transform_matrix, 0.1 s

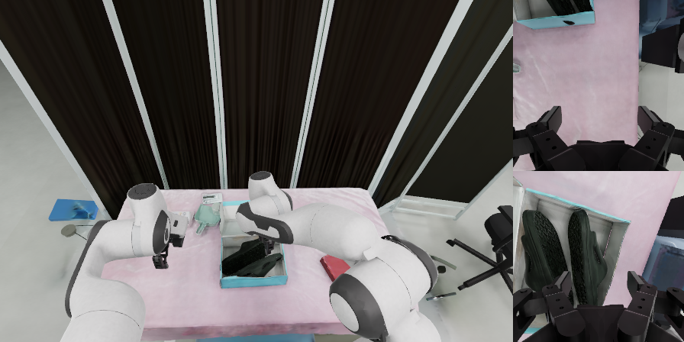R 419 -7 223, -22 -8 -97, -91 -33 24, 65. L 327 326 322, 0 1 -100, -100 3 0, 85. Camera -106 48 1165, 70 -2 -71, 0 -100 2
right matrix: 0.341 -0.914 -0.221 0.419 -0.940 -0.331 -0.084 -0.007 0.004 0.237 -0.972 0.223; gripper: 0.065
left matrix: -0.034 -0.999 -0.004 0.327 -0.999 0.034 0.007 0.326 -0.007 0.005 -1.000 0.322; gripper: 0.085

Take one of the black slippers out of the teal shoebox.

right matrix: 0.381 -0.886 -0.265 0.435 -0.924 -0.358 -0.131 0.028 0.021 0.295 -0.955 0.208
left matrix: -0.034 -0.999 -0.008 0.328 -0.999 0.034 0.007 0.326 -0.007 0.008 -1.000 0.321
